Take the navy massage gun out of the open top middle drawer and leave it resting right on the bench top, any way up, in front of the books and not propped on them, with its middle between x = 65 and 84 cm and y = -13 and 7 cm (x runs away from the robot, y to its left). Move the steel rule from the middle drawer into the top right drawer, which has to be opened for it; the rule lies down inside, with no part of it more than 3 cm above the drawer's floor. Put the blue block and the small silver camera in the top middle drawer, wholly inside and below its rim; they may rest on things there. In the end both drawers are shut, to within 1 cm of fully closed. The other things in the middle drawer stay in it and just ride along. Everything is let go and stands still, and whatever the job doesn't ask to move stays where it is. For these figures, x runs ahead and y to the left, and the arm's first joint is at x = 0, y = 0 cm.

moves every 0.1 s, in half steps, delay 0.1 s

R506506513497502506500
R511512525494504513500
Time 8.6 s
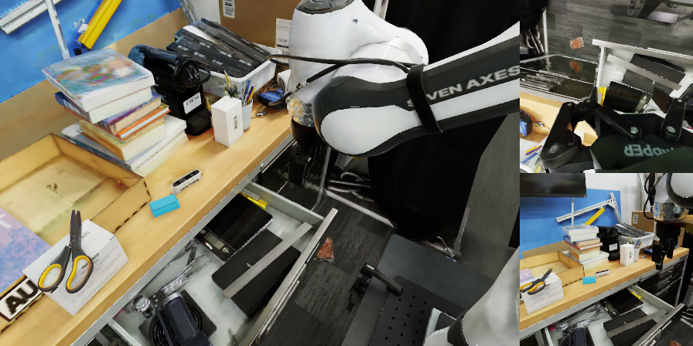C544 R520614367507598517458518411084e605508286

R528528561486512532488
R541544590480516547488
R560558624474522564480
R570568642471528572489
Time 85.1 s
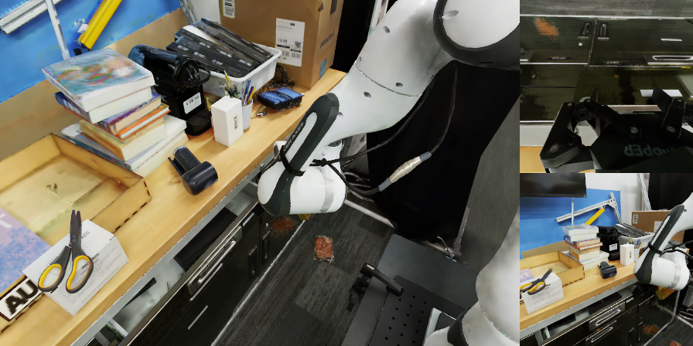C544 R496674396465591523444500417084e566530344

R431504563505500511500
R439504556505500509500
R442504550505500507500
R451504540505498505500
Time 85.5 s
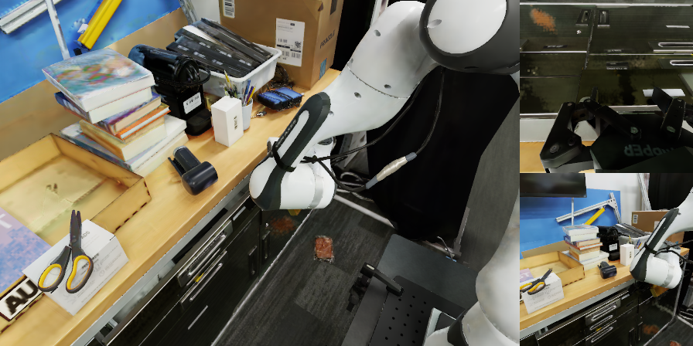C544 R490674401462589525443499418084e564533347

R458504535
R464504531
R467504528
R469504528
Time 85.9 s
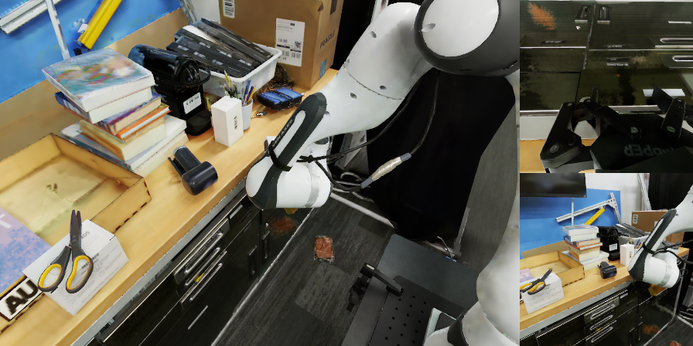C544 R488674402461589526443499418084e563534348

R471504526
R477502523
R484502516
R493500509
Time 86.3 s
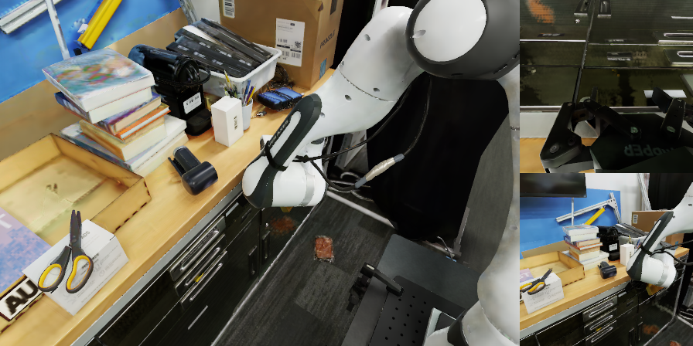C544 R485675405460588526444499417084e562536349

R500500500
R500500500
hold
hold
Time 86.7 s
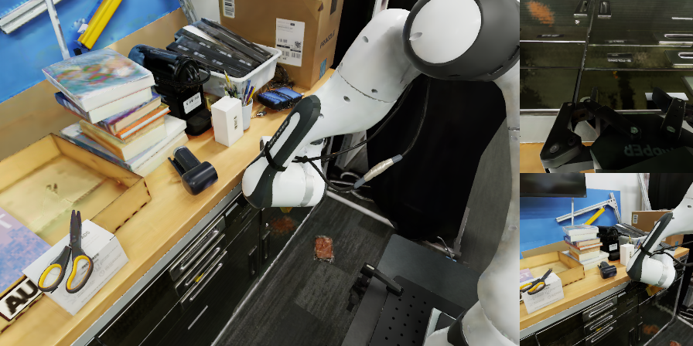C544 R485676405460588526444499417084e562537349

R500494500
R500494500
R500492500
R500492500
R513486492
R524480485
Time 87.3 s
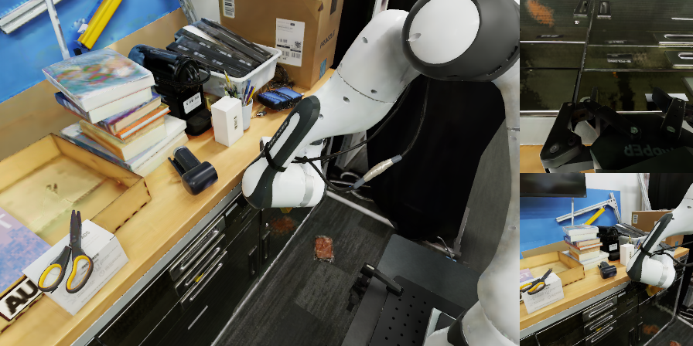C544 R485676405460588526444499417084e563537350

R552456465
R578434446
R596418431
R605408424495500493500
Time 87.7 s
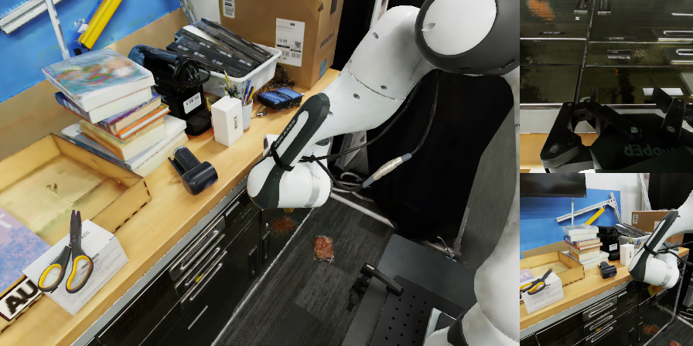C544 R487672404458586528444499417084e567534349

R596422431497500490500
R585442437495498491500
R568470445495498491500
R555490455493500491500
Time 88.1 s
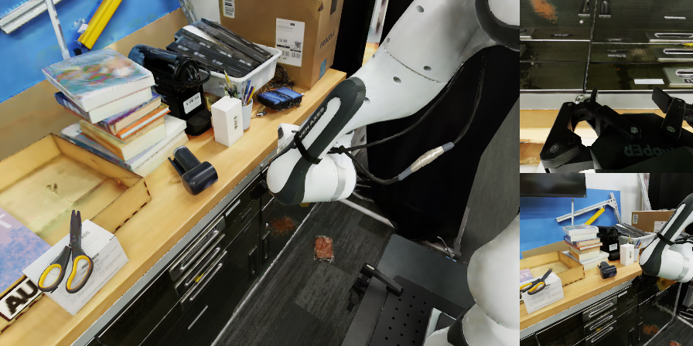C544 R495659399457586528444499417084e575525342

R546502464493500491500
R536506467493500491500
R532504470495500493500
R533504472495500493500
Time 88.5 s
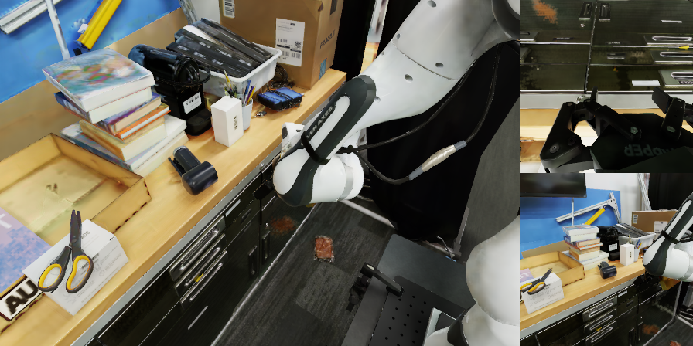C544 R497659397458586527444499417084e577522340

R529500476495500493500
R522498485497500494500
R513496492
R504496498
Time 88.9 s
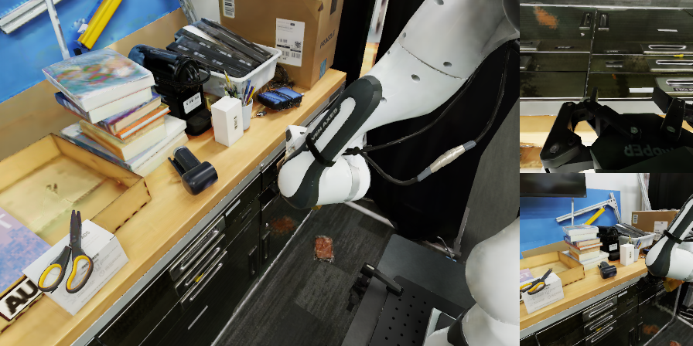C544 R501660394460588526444499417084e577521337

hold
R494502503
R495504505
R495504505
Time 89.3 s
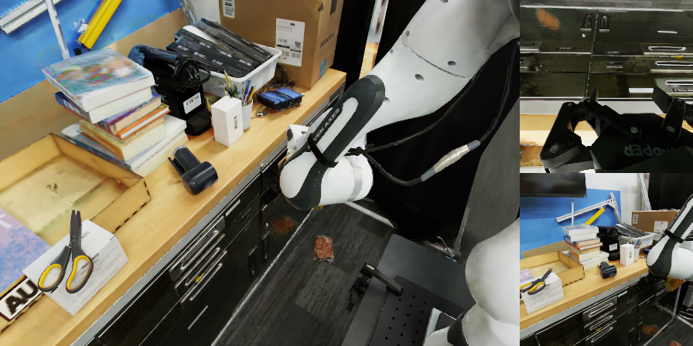C544 R501659394461588526444500417084e577520336

R495504505
R495504505
R495504505
R495504505
R495504505
R496504502
R496504502
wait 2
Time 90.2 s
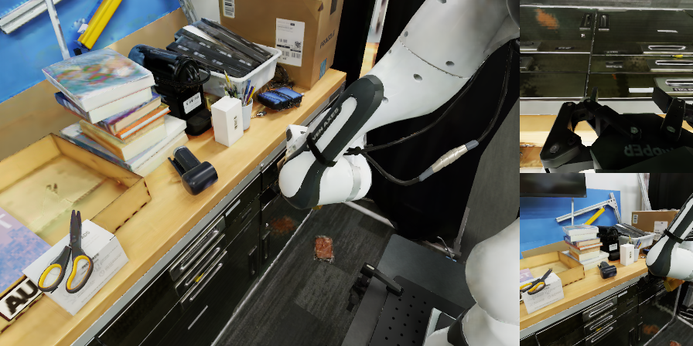C544 R501659394460588526444499417084e577520337

hold
hold
hold
hold
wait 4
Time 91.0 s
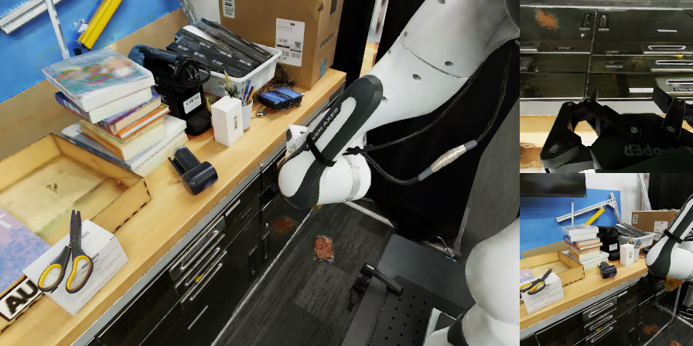C544 R500660394460588526444499417084e577521337

hold
hold
hold
hold
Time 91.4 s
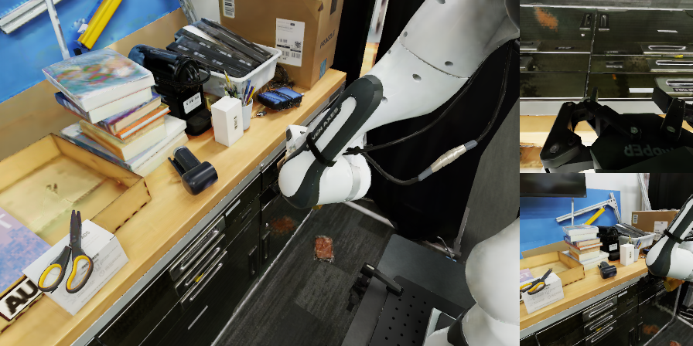C544 R501660394460588526444499417084e577521337

hold
hold
hold
hold
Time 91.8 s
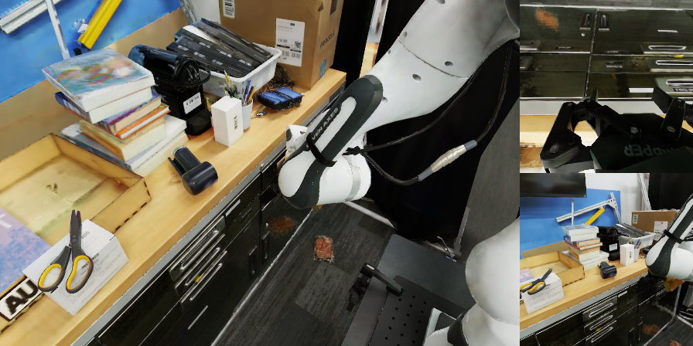C544 R500660394460588526444499417084e577521337

done
